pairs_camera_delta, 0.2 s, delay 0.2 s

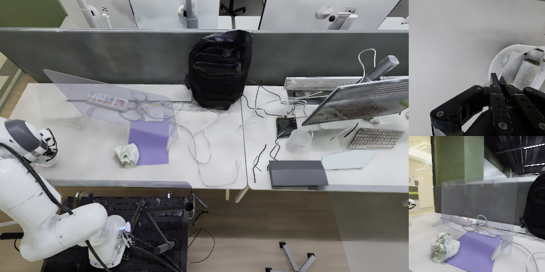R -896 118 1113, -15 44 88, -99 -1 -17, 5. Camera 1106, -1 -44 -90

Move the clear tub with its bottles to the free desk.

position x=+1 y=+0 z=+1 rotation rx=-0.2 ry=+0.2 rz=-0.1 grip=+15
